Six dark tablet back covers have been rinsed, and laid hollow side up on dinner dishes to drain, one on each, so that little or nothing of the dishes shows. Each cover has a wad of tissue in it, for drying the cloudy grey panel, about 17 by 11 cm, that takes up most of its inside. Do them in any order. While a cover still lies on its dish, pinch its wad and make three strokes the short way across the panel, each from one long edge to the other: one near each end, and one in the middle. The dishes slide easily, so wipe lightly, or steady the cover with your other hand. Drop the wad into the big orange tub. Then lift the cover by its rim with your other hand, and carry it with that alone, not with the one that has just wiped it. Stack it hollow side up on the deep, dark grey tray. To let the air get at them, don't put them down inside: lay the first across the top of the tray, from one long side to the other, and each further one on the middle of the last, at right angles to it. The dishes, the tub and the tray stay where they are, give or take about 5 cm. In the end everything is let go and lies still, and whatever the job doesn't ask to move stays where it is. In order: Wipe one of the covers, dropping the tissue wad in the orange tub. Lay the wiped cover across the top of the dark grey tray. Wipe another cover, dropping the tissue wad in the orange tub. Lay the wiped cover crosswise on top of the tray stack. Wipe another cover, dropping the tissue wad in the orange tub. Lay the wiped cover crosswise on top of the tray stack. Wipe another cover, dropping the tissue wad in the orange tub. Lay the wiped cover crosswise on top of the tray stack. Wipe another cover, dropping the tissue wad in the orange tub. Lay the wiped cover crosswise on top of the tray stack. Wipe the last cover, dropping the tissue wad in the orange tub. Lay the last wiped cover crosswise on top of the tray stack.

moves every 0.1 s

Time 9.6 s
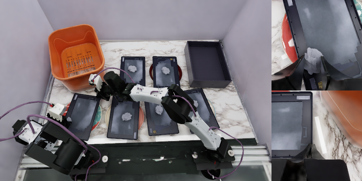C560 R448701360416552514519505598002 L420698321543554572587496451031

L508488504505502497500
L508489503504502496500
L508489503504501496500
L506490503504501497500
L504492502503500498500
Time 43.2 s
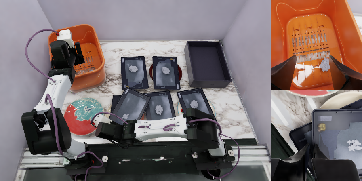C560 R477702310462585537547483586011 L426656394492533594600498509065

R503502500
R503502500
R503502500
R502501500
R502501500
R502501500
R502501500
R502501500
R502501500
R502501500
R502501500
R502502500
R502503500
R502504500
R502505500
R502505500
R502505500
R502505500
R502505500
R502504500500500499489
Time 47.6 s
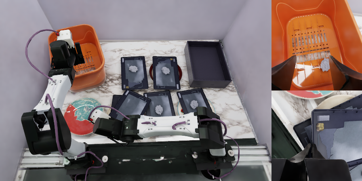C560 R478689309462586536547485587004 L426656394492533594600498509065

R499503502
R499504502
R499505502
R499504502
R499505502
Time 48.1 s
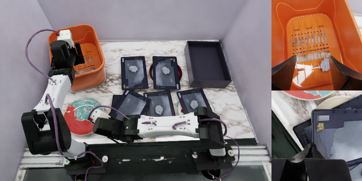C560 R478689310462585537548484586004 L426656394492533594600498509065

R500505501
R500505500
R500505500
R501506499
R501506499
R499508500
R498510500499501499497
R495516500499503499497
R492521500499504499497
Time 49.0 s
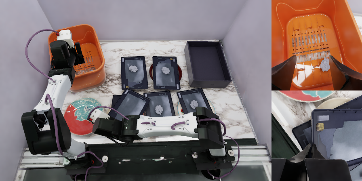C560 R477690311462584539548482586004 L426656394492533594600498509065

R492525500499504499497
R491526499498505500497
R493523497497504501497
R495521496496503502497
R497517495496503502497
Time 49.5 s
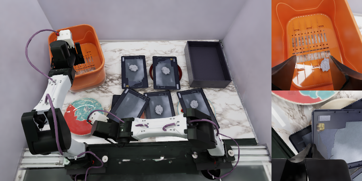C560 R475697312465584541549479584003 L426656394492533594600498509065

R498515494496503502497
R499515494495502501514
R500515493495502500509
R501515493495502500508
R505516492495502498500
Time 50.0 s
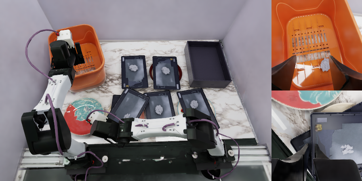C560 R473696313462582543551480584013 L426656394492533594600498509065

R506517492494501497500
R507518492495501497500
R507516492495501497500
R506511493496500498500
R502502494496500499500
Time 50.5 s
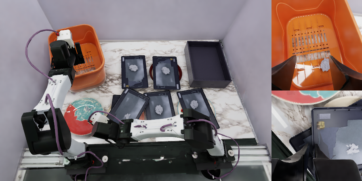C560 R475700312465584541552481583012 L426656394492533594600498509065

R500488496
R500478497
R500466498
R497454498
R498453499500498502505
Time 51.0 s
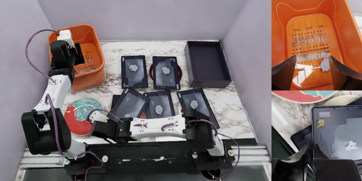C560 R475696311466585540552482583013 L426656394492533594600498509065

R500456499500497502505
R509467501501489500500
R513469504502481499500
R520469509503470499500
R524472513505461498500
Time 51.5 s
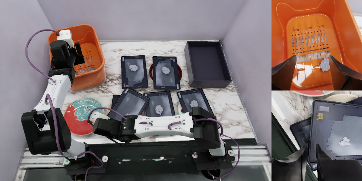C560 R480693311466588534538480590017 L426656394492533594600498509065

R526475517506454499500
R524476517508449500500
R524477515509445501500
R523477513510443502500
R523478513510442504500
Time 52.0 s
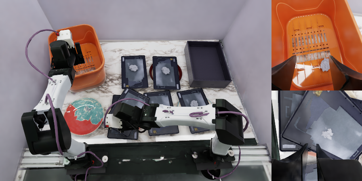C560 R493692318459590517486475596017 L426656394492533594600498509065

R523480512511442505500
R524481511511442506500
R524482509511442507500
R523483506509447507500
R522486502508452506500
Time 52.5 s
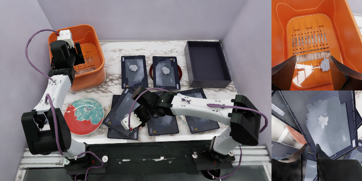C560 R503690325453588501438466571017 L426656394492533594600498509065

R516488496505463505500
R511489491503472504500
R506489488501480504500
R504488489500487504500
R504488491499491504500
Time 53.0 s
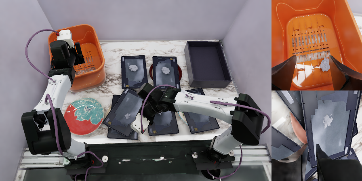C560 R506690325453588493423463552017 L426656394492533594600498509065

R504488492498494504500
R504488493498495503500
R503489494498496503500
R502494495499497501500
R501498497
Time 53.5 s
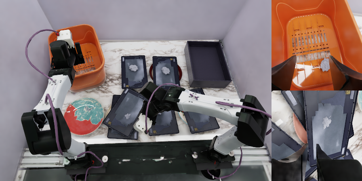C560 R507686323450586490422461548017 L426656394492533594600498509065

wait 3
R498500501
R498500502
R498500501
R498500501
R498500501
R498500502
R498500502
R498503503
R498507503
R497517506501501501500
R497526507
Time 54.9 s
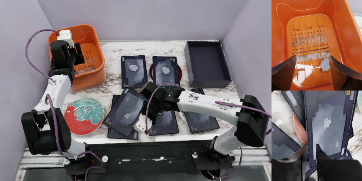C560 R506687323450586490422460548017 L426656394492533594600498509065

R499536507501501501500
R500541507
R500535507
R497529507502500502500
R498521505502500502500
